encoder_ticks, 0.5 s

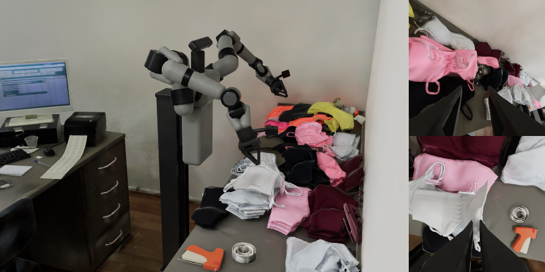R joints -106 78 -106 -101 93 44 -6, 402 -349 259, 39 9 -92, 24 -97 0, 9. L joints -39 117 -70 -82 111 15 -70, 304 573 273, 80 -40 -44, -1 -75 66, 40. Torso joints 699. Base. Camera 745 -1675 849, -36 87 -34, 93 38 0
843,2939,844,899,3108,2550,1977,9,1605,3376,1254,1115,3314,2215,1248,40,699,0,0,2048

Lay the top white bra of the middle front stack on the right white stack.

1017,2930,862,1089,3108,2432,1774,0,1605,3376,1254,1115,3314,2215,1248,40,699,0,0,2045
